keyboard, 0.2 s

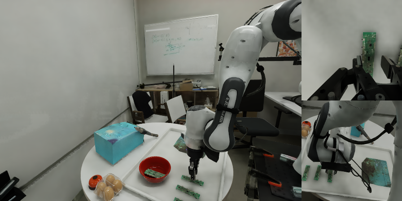R 183 543 579, 0 100 0, -48 0 -88, 39. Camera 590, -1 27 96, 100 5 0

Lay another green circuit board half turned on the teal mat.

> f7 x1
